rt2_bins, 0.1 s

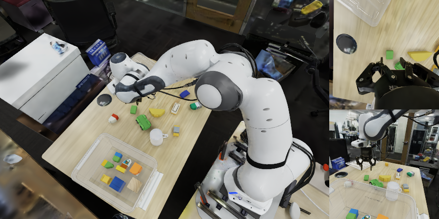R 686 -11 82, 0 -1 -100, -88 -47 0, 63. Camera 203 311 939, 31 -40 -86, -79 -61 0

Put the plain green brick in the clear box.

0 128 128 128 128 128 128 70
